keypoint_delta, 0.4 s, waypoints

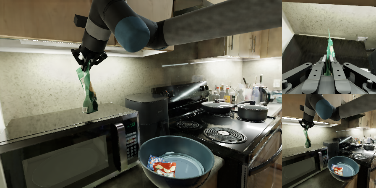R -212 -35 541, -53 64 56, 72 0 69, 6. Camera 450, -1 14 99, 100 5 0

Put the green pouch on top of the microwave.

R499520500503500503497501497
